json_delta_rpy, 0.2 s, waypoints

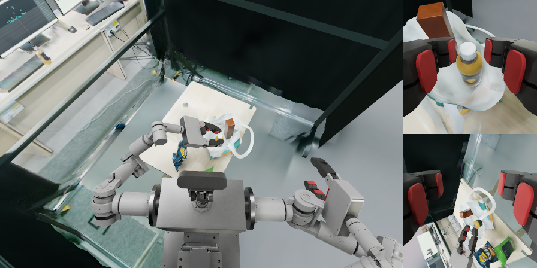R 179 -513 410, 77 -2 -63, -63 3 -77, 106. L 477 -94 170, 21 -74 -63, -98 -19 -10, 62. Camera -132 -13 1346, 47 3 -88, 4 -100 -1

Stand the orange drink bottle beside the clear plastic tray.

{"left": {"position": {"x": 1.6, "y": -3.3, "z": -10.3}, "rotation": {"roll": -0.1, "pitch": -0.1, "yaw": 0.0}, "grip": 0.67}}
